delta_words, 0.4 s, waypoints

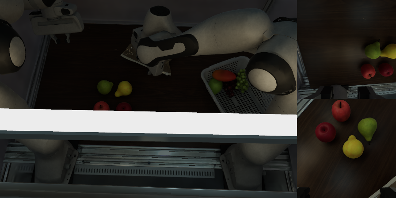R 0 942 641, -19 98 -11, -51 0 86, 77. L -338 877 708, 11 88 -46, 99 -12 1, 27. Camera 1150, 2 89 45, 100 -2 0

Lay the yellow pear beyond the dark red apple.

R right 1 down 3 near 4 cw 1 tipright 1 open 1 L right 0 open 1
